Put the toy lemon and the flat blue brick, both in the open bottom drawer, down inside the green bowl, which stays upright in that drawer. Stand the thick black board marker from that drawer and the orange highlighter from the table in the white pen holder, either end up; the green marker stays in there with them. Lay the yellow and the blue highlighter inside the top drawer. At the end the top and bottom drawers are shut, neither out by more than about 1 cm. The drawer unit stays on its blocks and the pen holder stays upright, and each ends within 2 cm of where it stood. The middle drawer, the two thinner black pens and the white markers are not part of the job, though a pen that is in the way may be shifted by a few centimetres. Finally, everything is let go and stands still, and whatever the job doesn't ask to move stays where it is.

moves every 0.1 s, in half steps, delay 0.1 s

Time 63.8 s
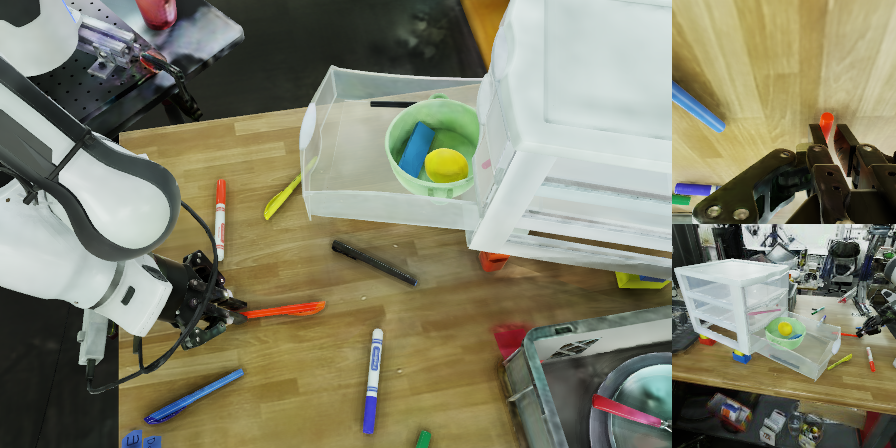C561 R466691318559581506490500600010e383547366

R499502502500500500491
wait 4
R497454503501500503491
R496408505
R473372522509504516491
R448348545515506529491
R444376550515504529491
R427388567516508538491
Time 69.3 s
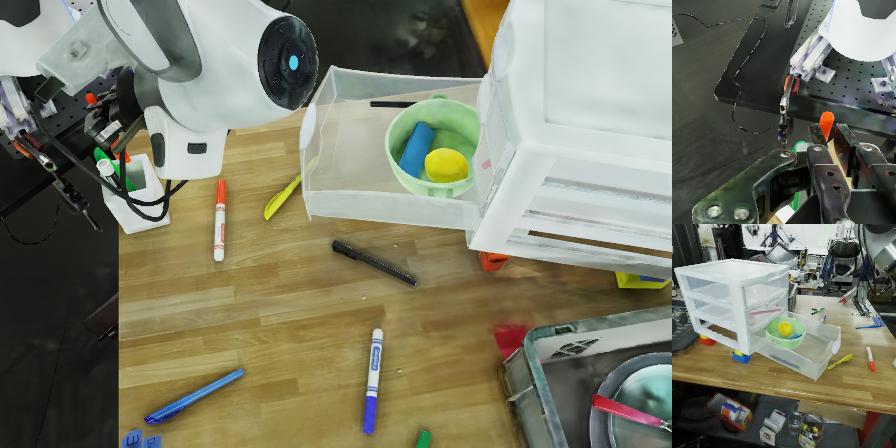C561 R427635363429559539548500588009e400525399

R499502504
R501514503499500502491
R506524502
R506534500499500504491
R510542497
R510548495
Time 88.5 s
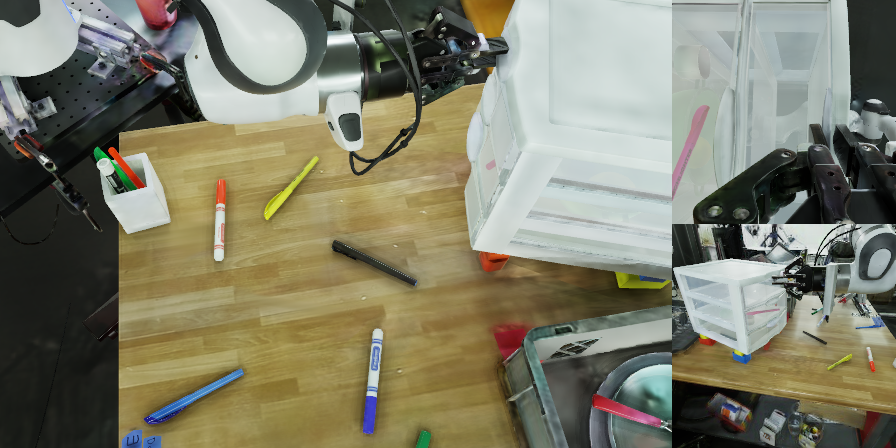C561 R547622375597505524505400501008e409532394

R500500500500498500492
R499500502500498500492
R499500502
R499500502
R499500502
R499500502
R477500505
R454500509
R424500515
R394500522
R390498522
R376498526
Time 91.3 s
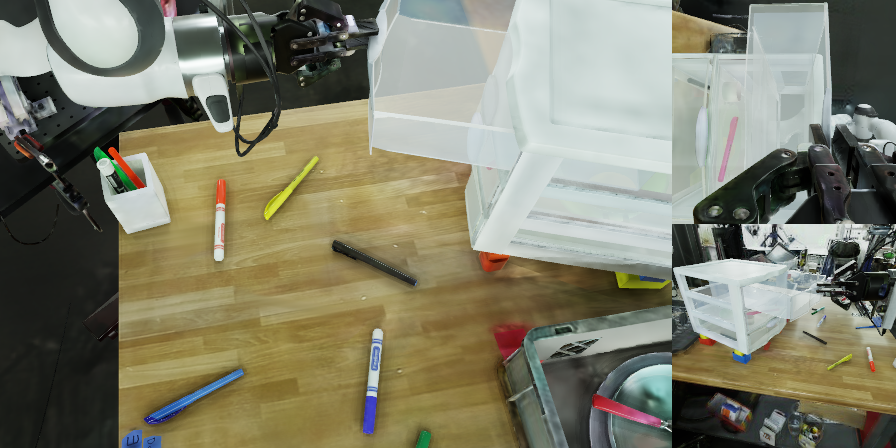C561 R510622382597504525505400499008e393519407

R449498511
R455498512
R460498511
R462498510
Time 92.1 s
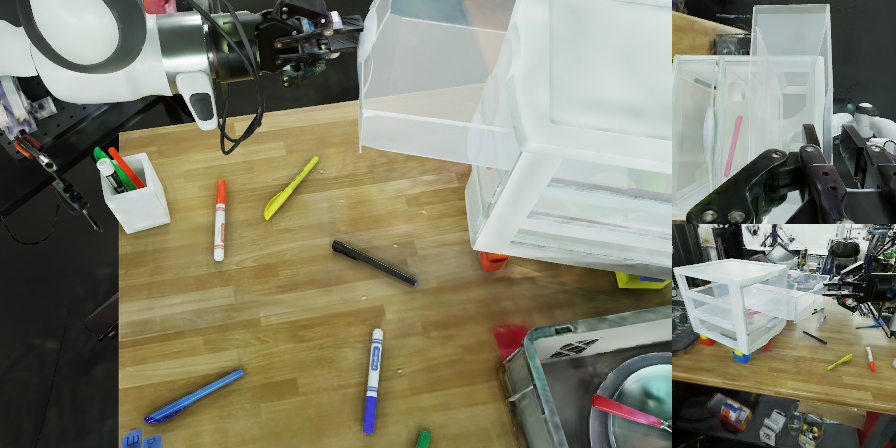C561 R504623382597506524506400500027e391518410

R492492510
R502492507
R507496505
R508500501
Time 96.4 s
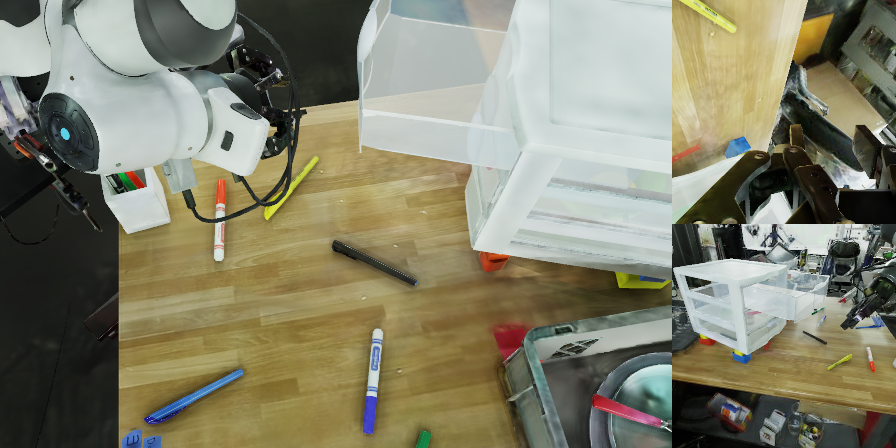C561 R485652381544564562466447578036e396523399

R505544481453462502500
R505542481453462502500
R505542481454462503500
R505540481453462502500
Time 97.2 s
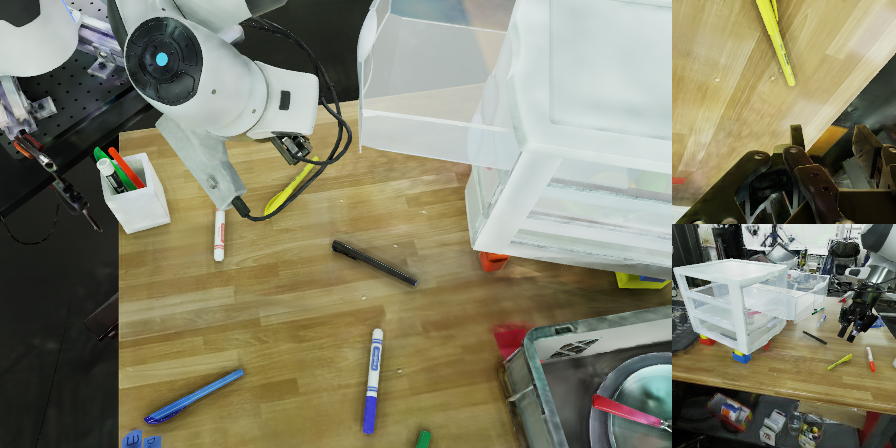C561 R484664377521588543438478575036e402524401

R497532486459468502500
R496524488466472500500
R498514489475482499500
R498510489477484498500
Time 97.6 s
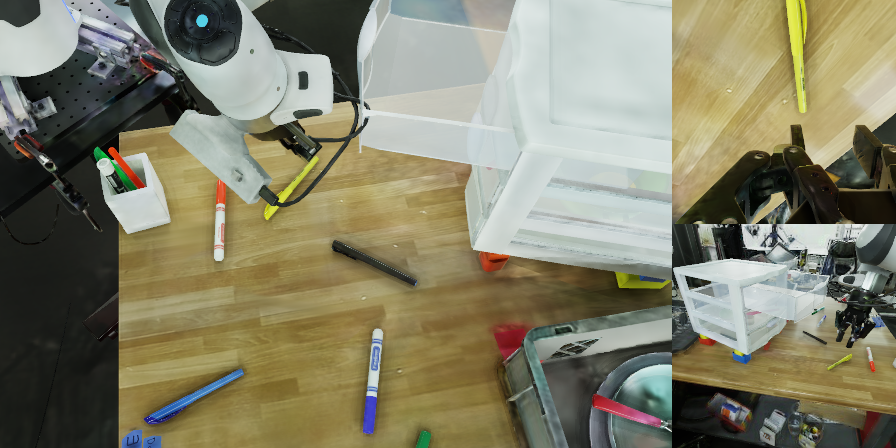C561 R484670376514594531426489567036e404525402

R498510487475484499500
R498512487473484499500
R500514489473482499500
R501510492479488499500
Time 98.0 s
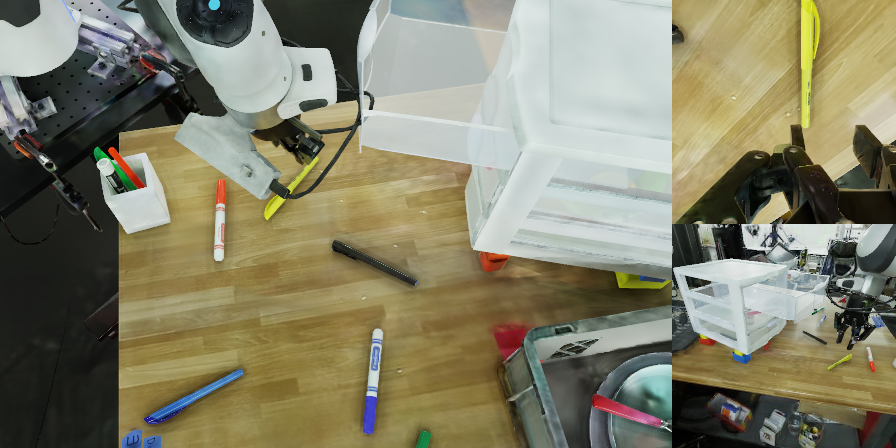C561 R483672374511597523420495560036e406525403

R500504494485494499500
R503496492490500498500
R503494492491502497500
R505492493492502497500
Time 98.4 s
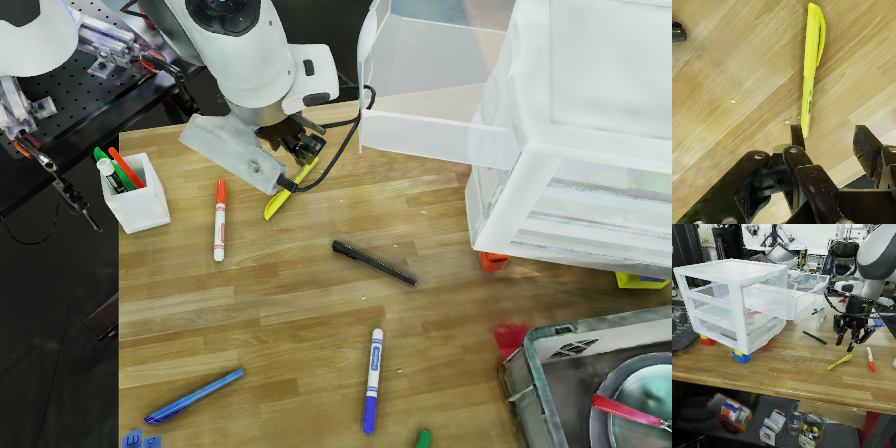C561 R483674374510598520418497557036e407526404

R504492495492502497500
R503492497494502498500
R500492500
R497492501
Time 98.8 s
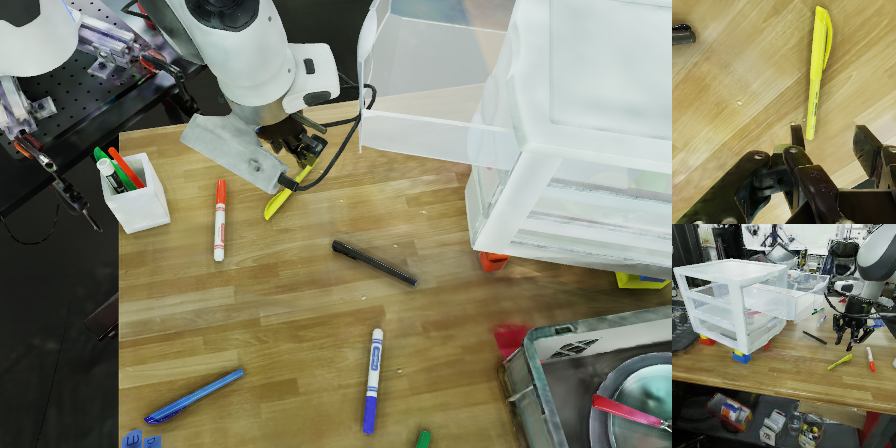C561 R483674373511598517418499557036e407526404

R497492501
R497492501
R498494499
hold
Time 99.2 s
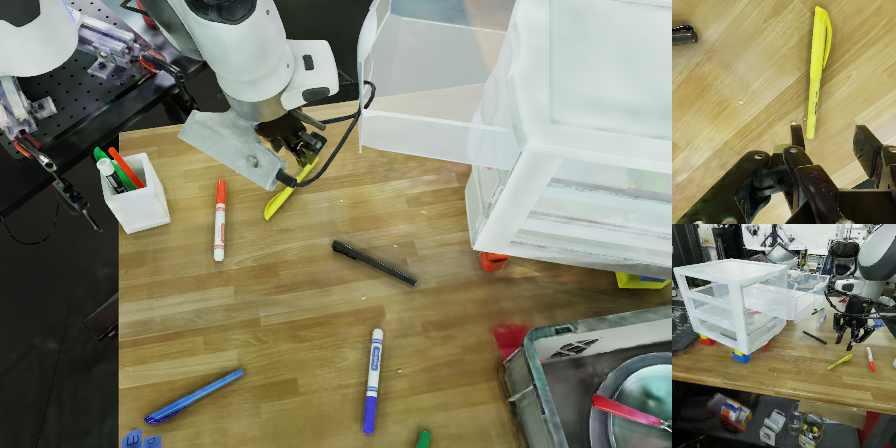C561 R483673373511598516418500557036e407525405

hold
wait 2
R500532500
R502562501499498502500
R503566499
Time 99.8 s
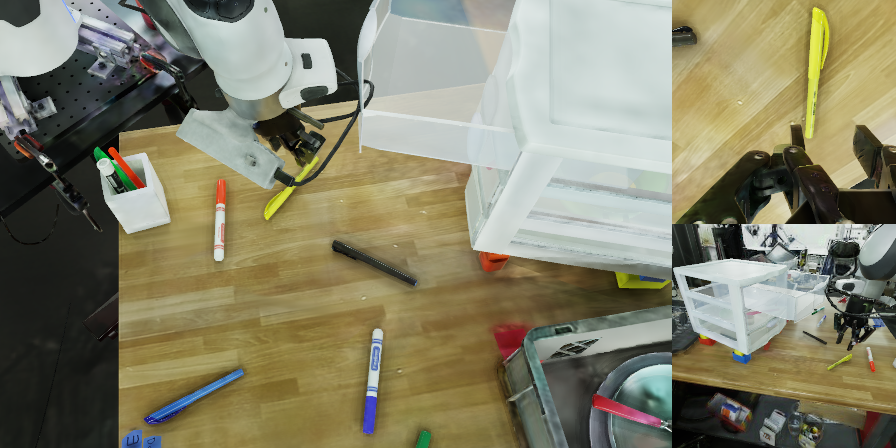C561 R482674373511598516418500558036e407526404

R505578498
R508580496
R513568494
R515558493
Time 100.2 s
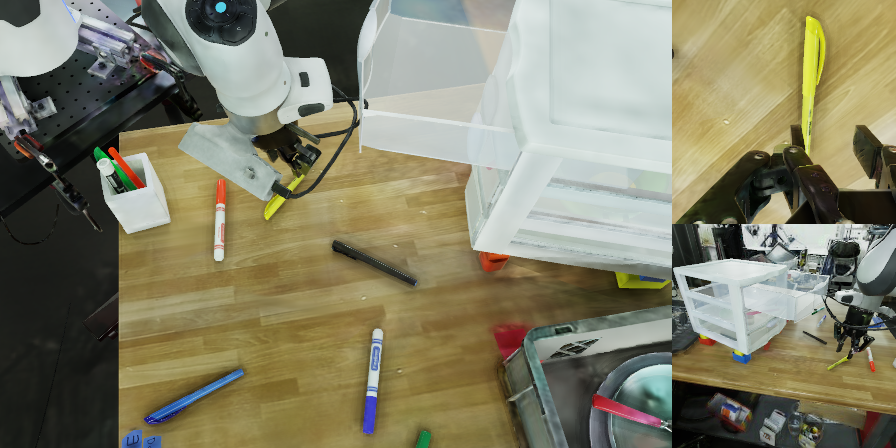C561 R481682374510598515419499558036e411529401

R520546492
R522540491501494496500
R522538491501494496500
R522538493501494496500
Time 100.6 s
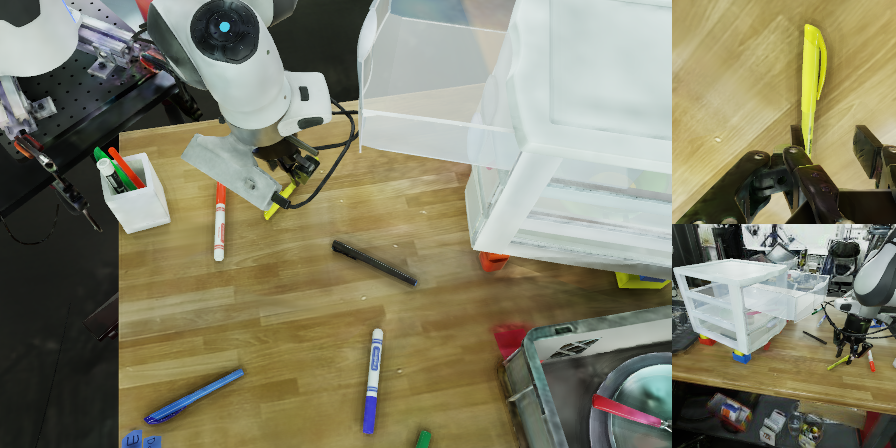C561 R481688374509598515419498558036e414532399

R520532492501496496500
R520524492501496496500
R520518492501494496500
R520514492501494496500
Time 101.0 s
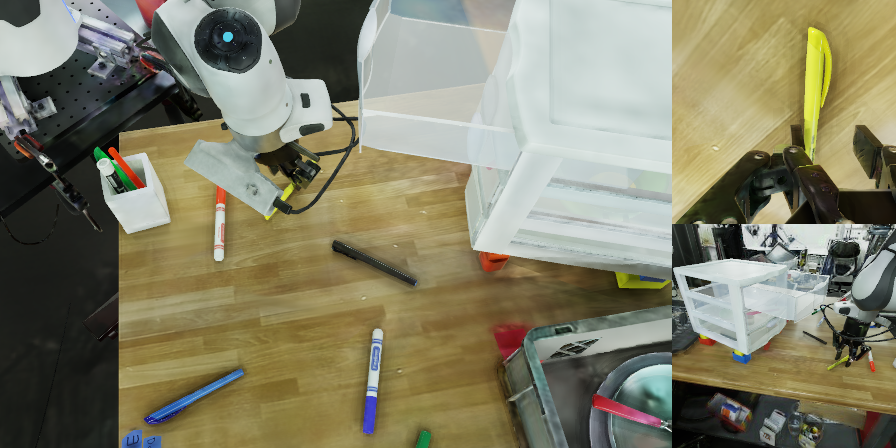C561 R481690374509598515419498559036e415534397

R519512494501494496464
R517514493501496496464
R515512495501496496467
R512510496501498498476
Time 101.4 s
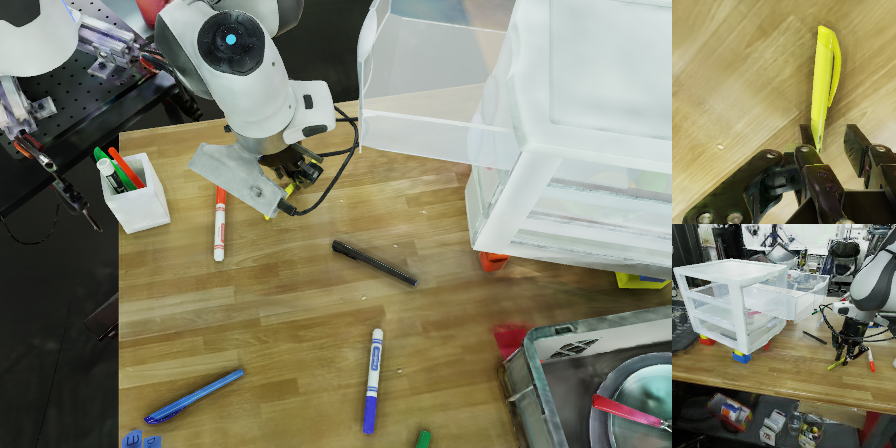C561 R482691374510598515418499557019e416534397

R505506498501500498486
R502506501501500498491
R499504502500500500491
R497504503500500500491
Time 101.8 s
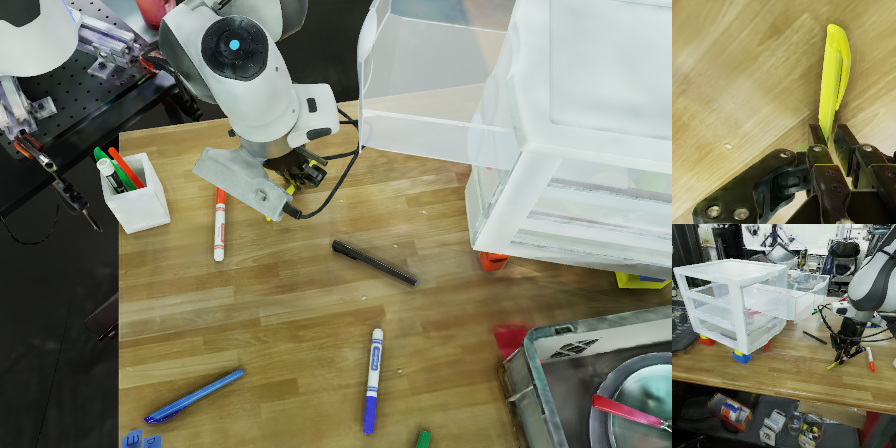C561 R483691373511598516418500557009e416535396

R497504503
R497504503
R497504503
R497504503
R497456503
R495408502501498498491
R486360503503492491491
R475320506507484486491
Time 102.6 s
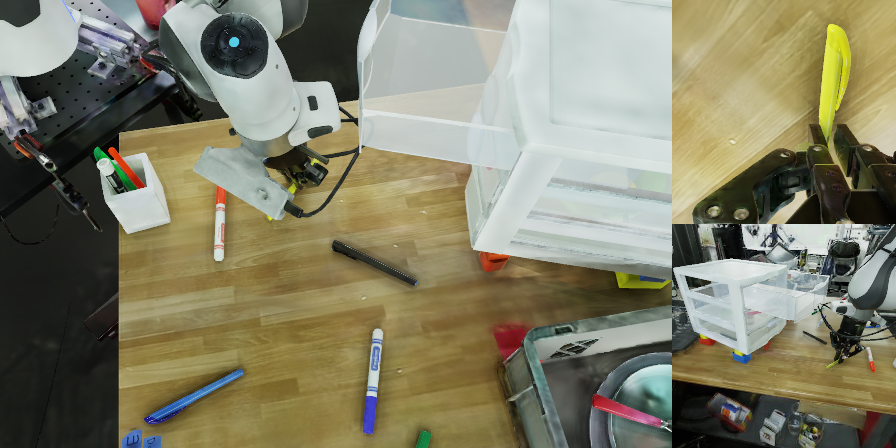C561 R485687372512598516417501556009e413532398

R464348506507486488491
R452344510506482483491
R446344519507476479491
R458332523507470479491
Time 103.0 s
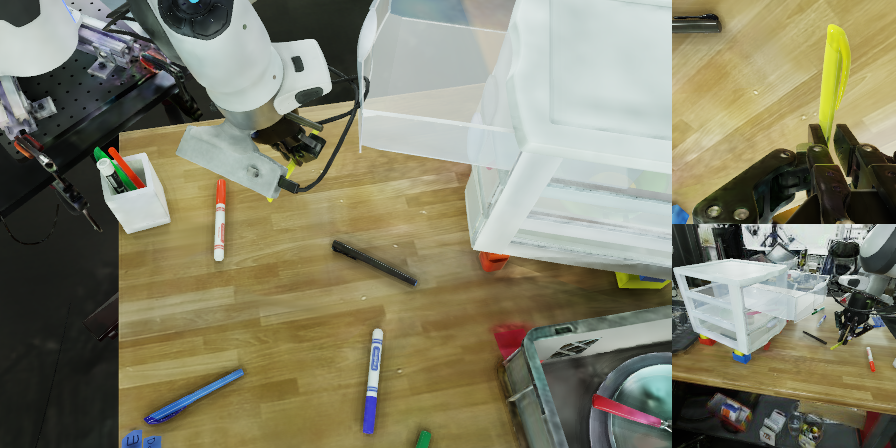C561 R484669371519596520413507549009e402524403

R465366521504478484491
R478356520501478485491
R494352523500478487491
R507338522500476487491
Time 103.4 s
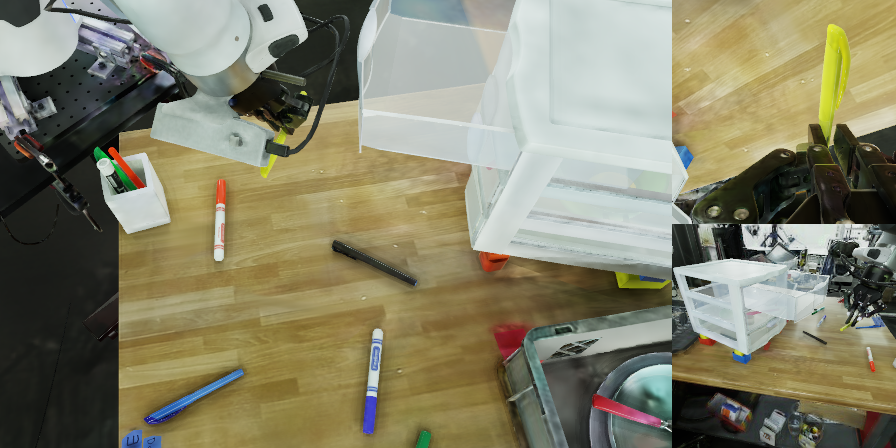C561 R482651371525594523409515538009e392517413

R528326516500476487491
R543320511498476489491
R566336511496478494491
R584354513494480500491
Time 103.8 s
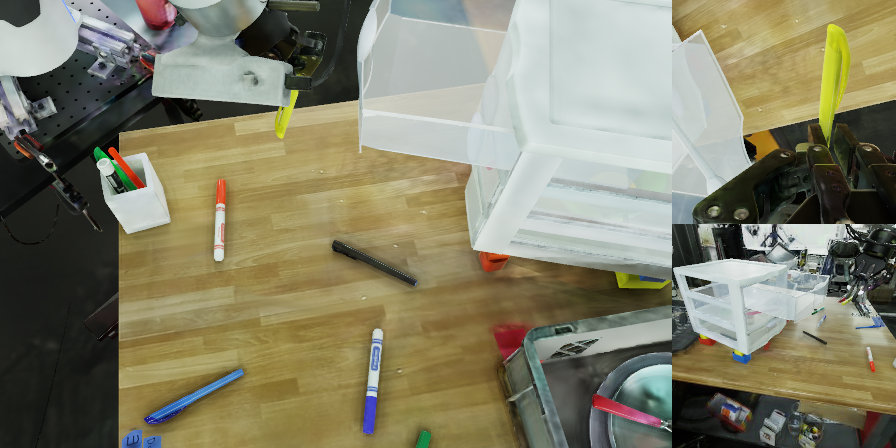C561 R488629371529593525406522527009e387514422

R593396521496486505491
R597432524497492509491
R597460524498498512491
R574478518500500513491
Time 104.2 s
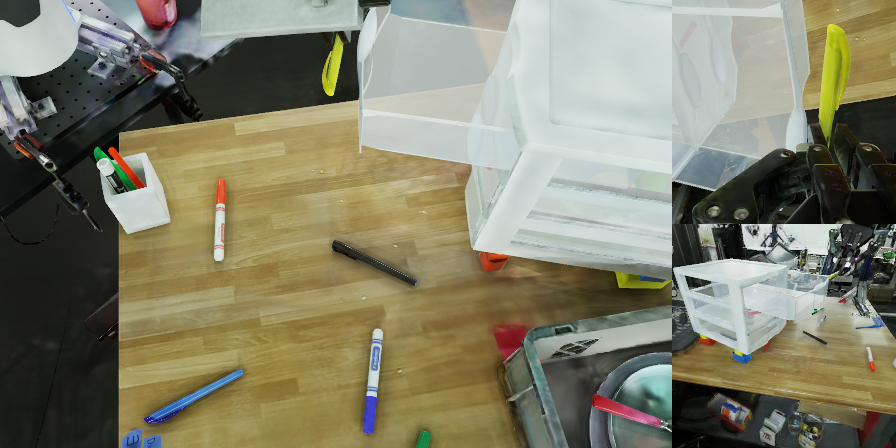C561 R501614372528594522405524518009e388515421

R575486516502502513491
R577488515501504515491
R585488518499504515491
R574488518500504513491
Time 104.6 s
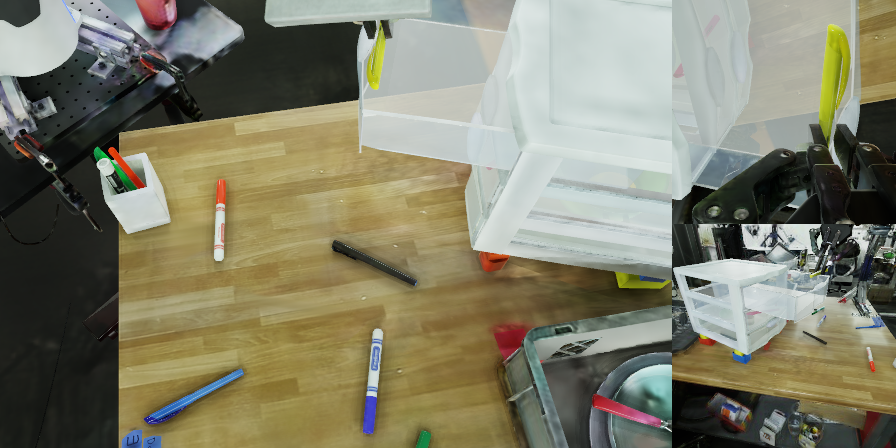C561 R515614374523595520404520517009e396518414

R568488518500504513491
R556488516500504513491
R548484513500506513491
R542482513498506512491
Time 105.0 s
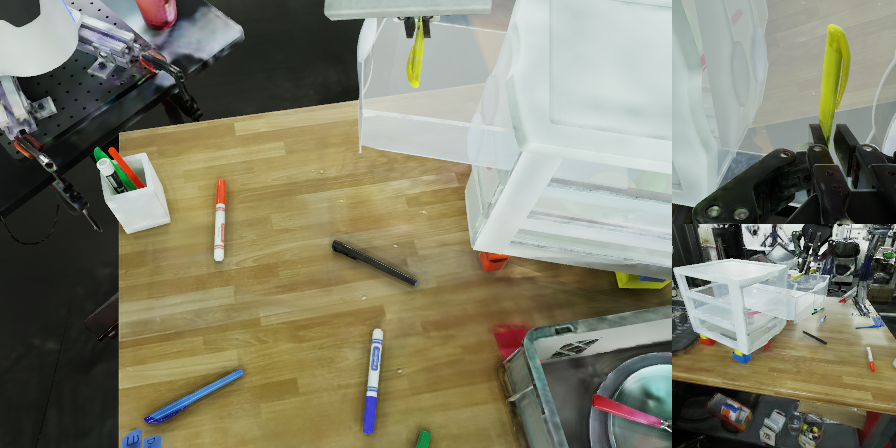C561 R523615375521596519403518517009e402521410

R534482512498504510491
R528482512498504510491
R521480512498504510491
R517480512498504510491
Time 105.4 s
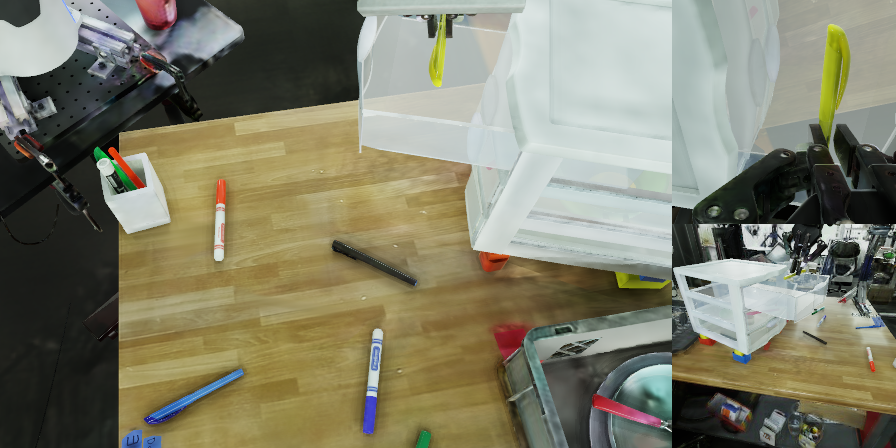C561 R529616376519597518403516517009e407524407

R515480512498504510491
R515480512498504510491
R511480510499504508491
R505480510499504508491
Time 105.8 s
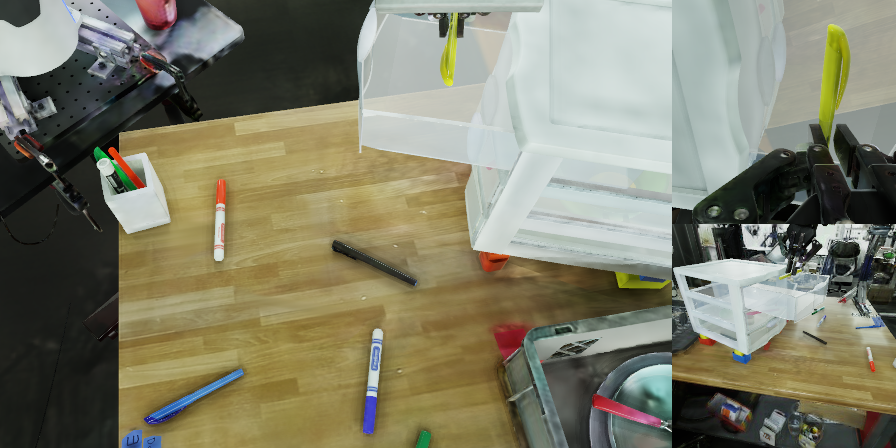C561 R532616376518597518403515517009e409526405

R499480508497504508491
R495478509497504508491
R492478510497504508491
R492478510497504508491
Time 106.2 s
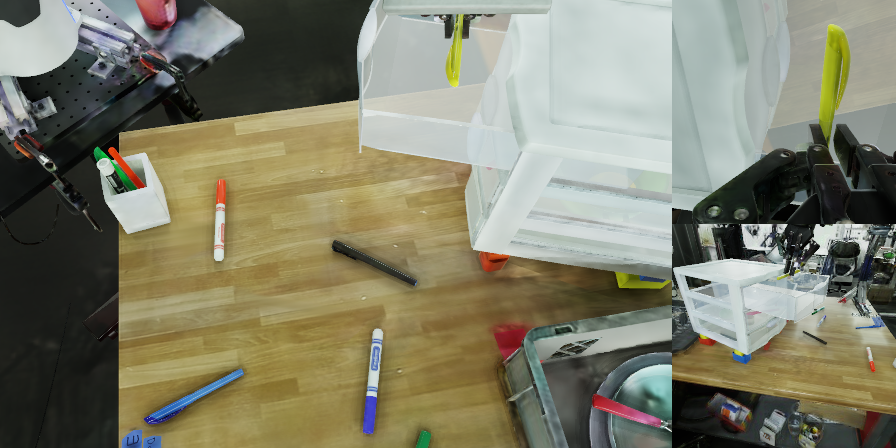C561 R533616376518597518403514518009e410527405

R493480508498504506491
R494484504
R491490501
R492496499
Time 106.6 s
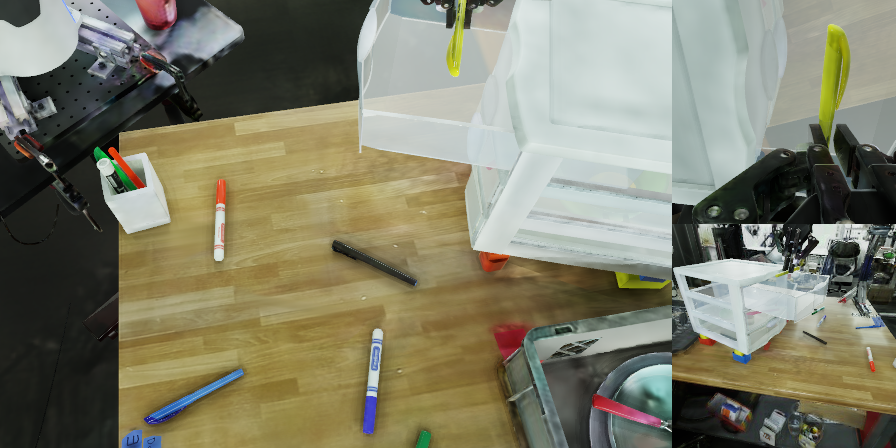C561 R533614378515597517403512519009e411527406

R492498497
R494500500
R496502501
R497504503
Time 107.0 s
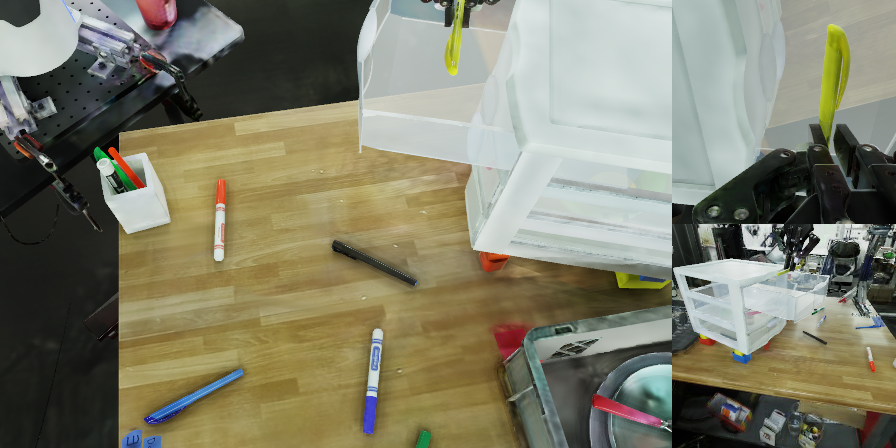C561 R533613377515597517403512519009e410527406

R497504503
R497504503
R497502503
hold
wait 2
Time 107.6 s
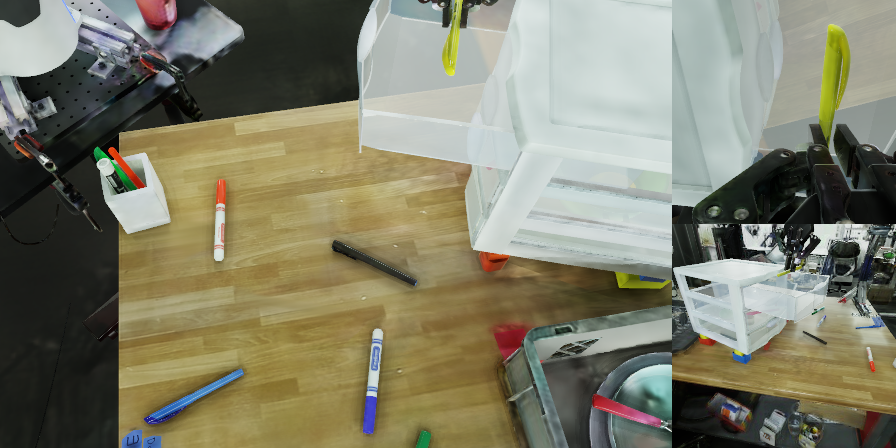C561 R532613378515598517403511519009e410527406

hold
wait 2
R504502499
R504532499
R504560499
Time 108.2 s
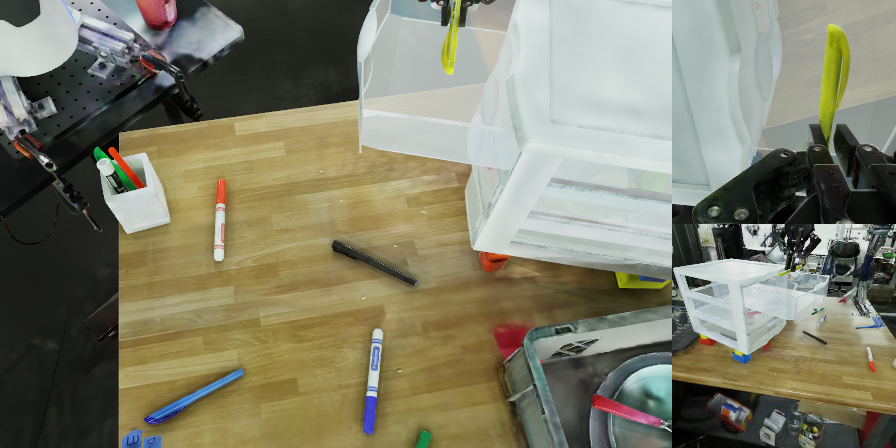C561 R532614378515598516403512519009e410527406

R504584499
R505598498
R508592496
R509584493
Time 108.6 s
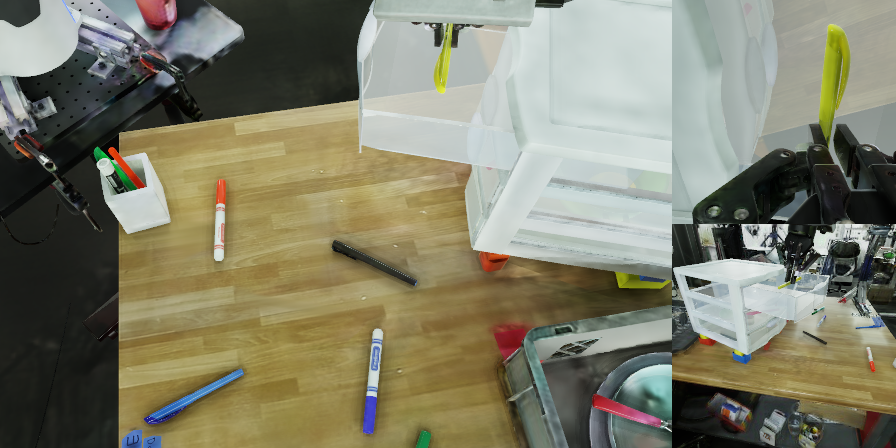C561 R531625379515597517403511521009e411528405

R509566493
R509552493
R509538493
R511528493
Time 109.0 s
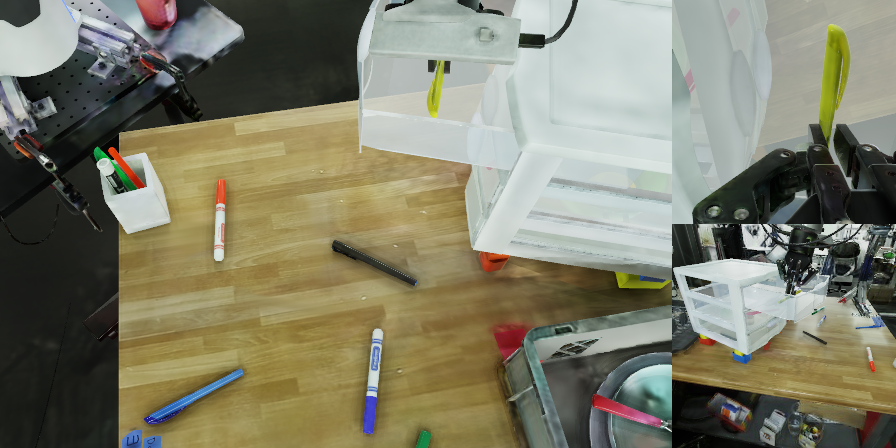C561 R531633378515597517403511521009e413530403

R511520493
R511514493
R510510495498496499514
R508510495498496499511
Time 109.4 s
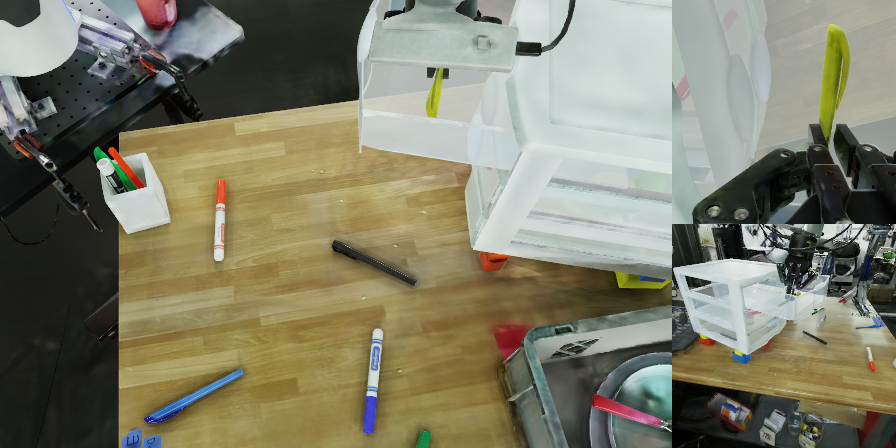C561 R531635378515597517403511521009e414530403

R508510495498496499511
R508508495
R508506495
R508504496
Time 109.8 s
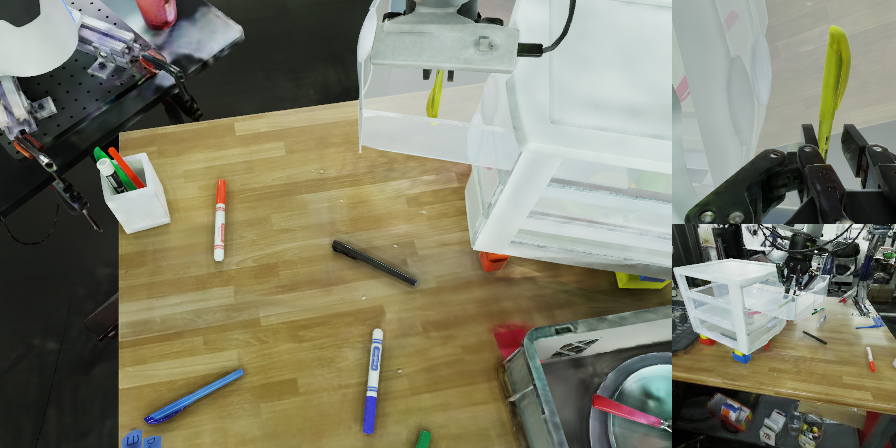C561 R532636378515598516403512520020e414530403

R508500496
R507496498
R505496498
R503496499
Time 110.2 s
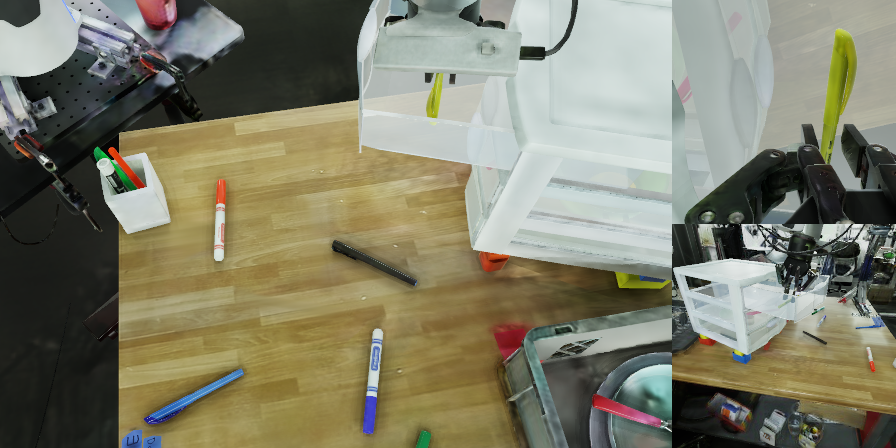C561 R533636378515597516403512519020e415531402

hold
R497452501
R497406503
R481370487501504503516
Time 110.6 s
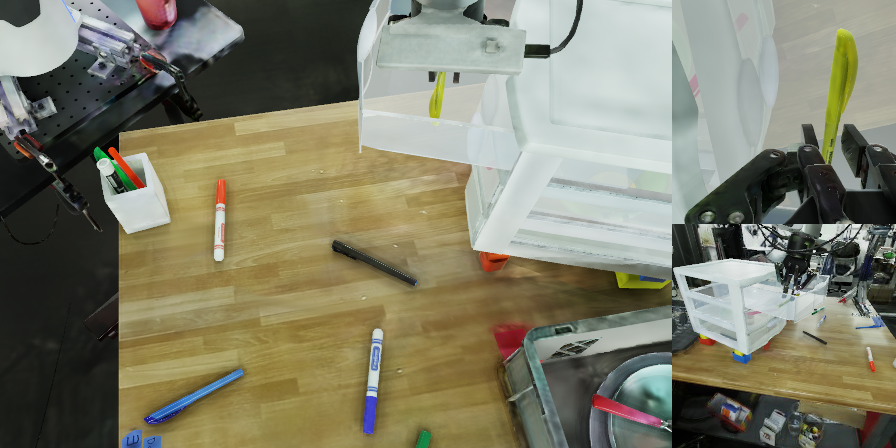C561 R534633377516597516403513519020e414530403

R465352475501508504516
R441384458501514504513
R427426444502520507500
R419464437504524508500
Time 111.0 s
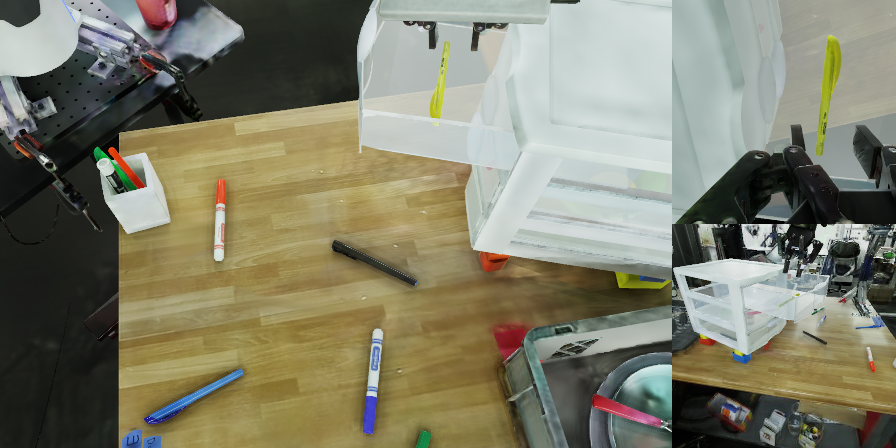C561 R530614370516598513403513521036e410527405

R433488457506520506500
R431498460506520506500
R427500461506522506500
R418496456506524506500
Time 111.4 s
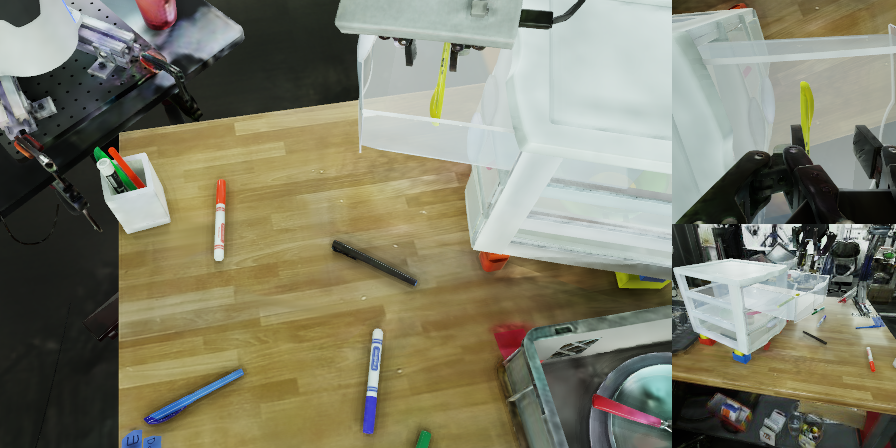C561 R524613360514598512404511528036e407526404

R429494468506522506500
R427498467504522506500
R426506465504524506500
R419514458504526506500
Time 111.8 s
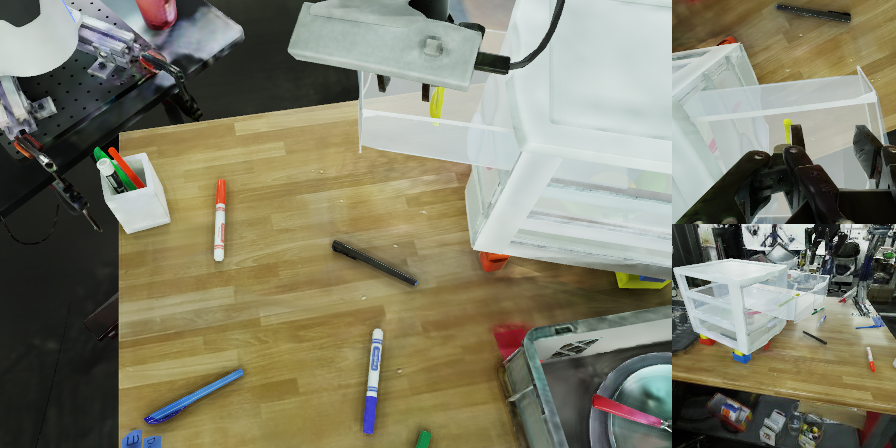C561 R515614350513599510407508536036e405525403

R431512469504522506500
R431518467502522505500
R431524467502524505500
R428532459502526505500
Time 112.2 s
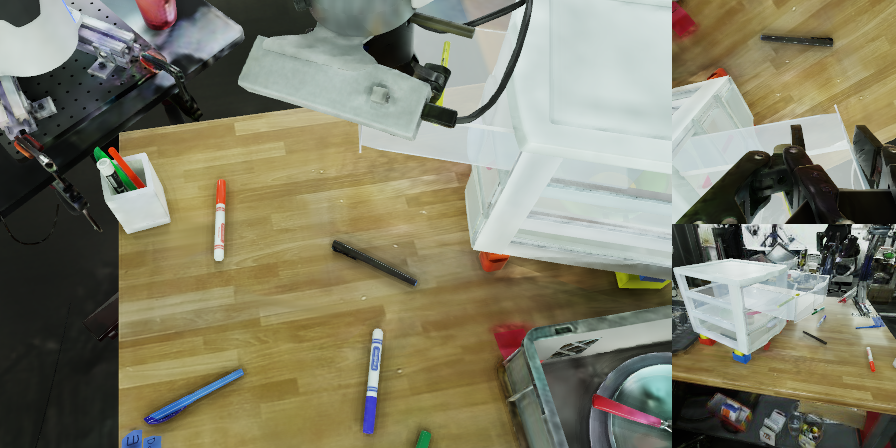C561 R507617342510599510410505544036e403524402

R439526469501524503500
R440532466499524502500
R441540464499524504500
R436548458499526504500
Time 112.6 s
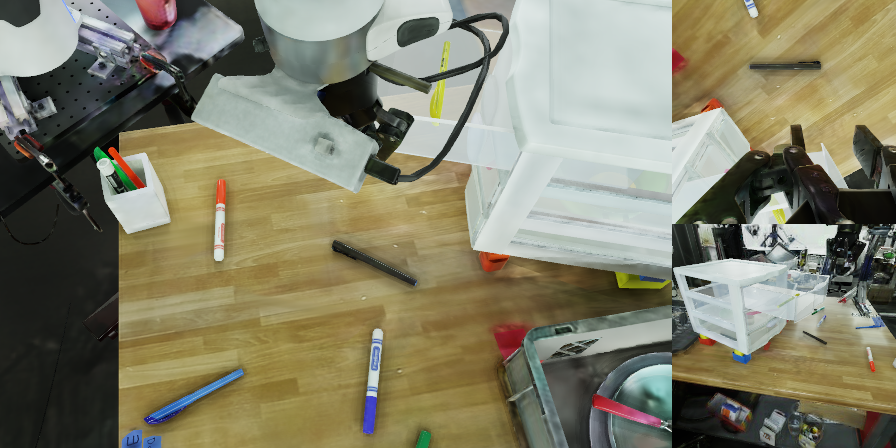C561 R500621335509599509414503551036e402525401

R446540466499522504500
R448546462499524504500
R448552460497524503500
R444560454496526505500
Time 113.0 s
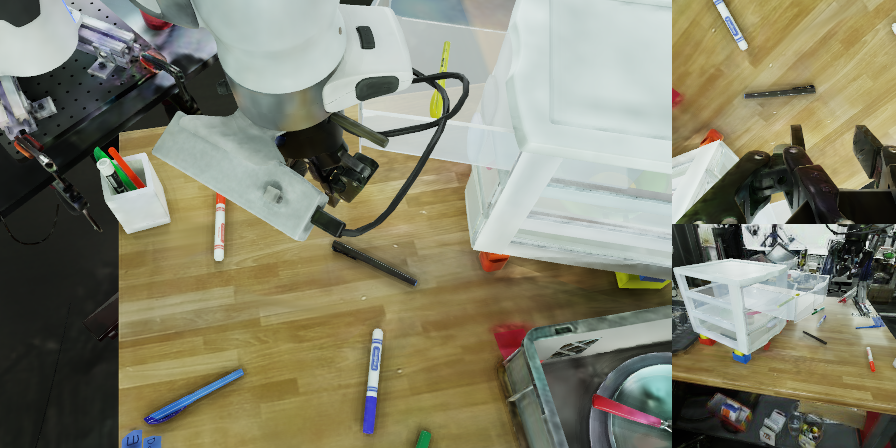C561 R493627328508599508419502558036e401525399

R451550465497522503500
R450552463499522504500
R448554462499522504500
R443558456497524503500
